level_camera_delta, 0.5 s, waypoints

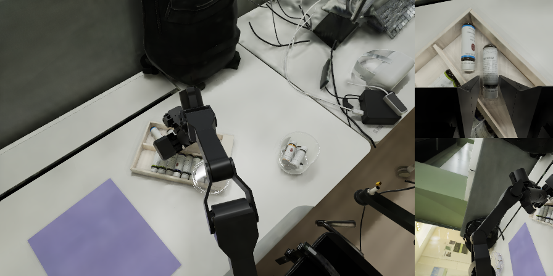R -88 747 441, -38 88 30, 78 13 62, 29. Camera 772, 0 85 52, 100 0 0

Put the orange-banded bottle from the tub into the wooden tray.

R503447500500500500502
